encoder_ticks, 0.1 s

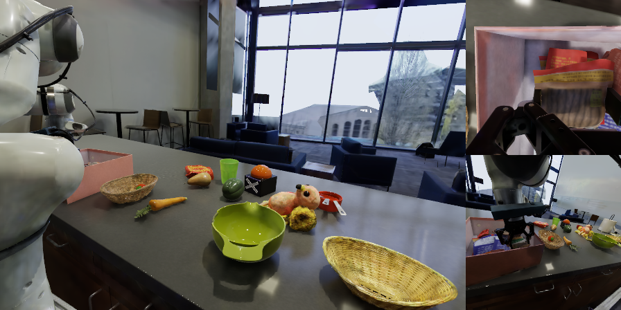R joints 44 28 11 -97 -7 109 51, 367 467 74, -14 -25 -96, -11 97 -23, 69. Camera -127 -444 382, 89 39 -23, 41 -91 4
2543,2371,2169,949,1967,3285,2627,69

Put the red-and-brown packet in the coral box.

2543,2372,2169,948,1967,3286,2627,68
